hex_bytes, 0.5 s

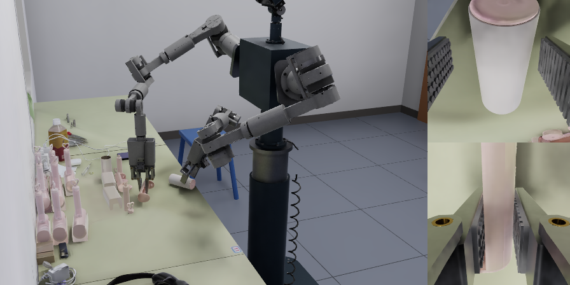R -265 814 1721, 0 100 1, -100 0 3, 15. L -99 802 1797, -35 91 24, -54 2 -84, 56. Base. Camera 846, 0 34 94, 100 0 0

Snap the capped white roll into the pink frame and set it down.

7FC7FE6D5800800800E3080180D6E28AE7B0763463800800800
